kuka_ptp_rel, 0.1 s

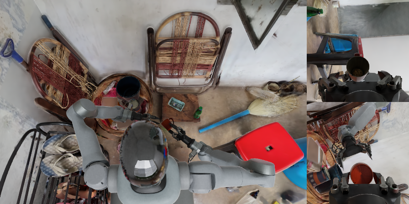R joints -46 17 -44 107 -37 13 51, 348 -115 414, 60 79 12, 18 -28 94, 56. L joints 152 62 -61 -78 -140 24 73, 382 -51 417, -21 -98 -1, -3 0 100, 93. Camera -83 -30 1608, 46 1 -89, 1 -100 -1

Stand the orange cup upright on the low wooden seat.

R: GRIP(15.4)
L: PTP_REL {A1 0.63, A2 0.83, A3 -0.73, A4 -0.12, A5 -0.76, A6 -1.10, A7 -0.66}
L: GRIP(94.1)
